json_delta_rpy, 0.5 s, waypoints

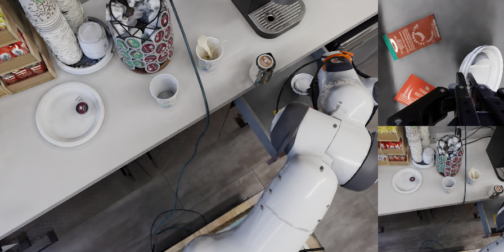R 332 -600 -100, 41 3 -91, 91 -3 41, 8. Camera 163 25 1086, 23 -13 -96, -49 -87 0

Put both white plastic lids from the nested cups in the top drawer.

{"arm": {"position": {"x": 4.8, "y": -6.9, "z": -8.7}, "rotation": {"roll": -1.9, "pitch": -0.7, "yaw": 0.4}, "grip": 0.28}}
